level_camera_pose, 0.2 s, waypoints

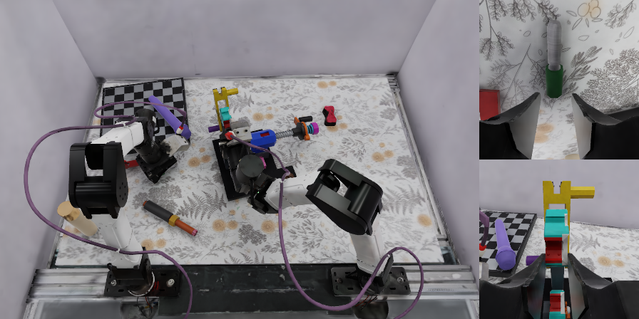R -46 760 560, -24 -16 96, 97 0 25, 24. L -294 938 510, 11 99 7, 59 -1 -81, 38. Camera 963, -2 86 51, 100 2 0
R489690390476484596597500525024 L427734377511599507559499419038

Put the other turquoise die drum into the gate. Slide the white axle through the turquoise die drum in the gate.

R489690390476484596597500525009 L429733379541587528556500417038
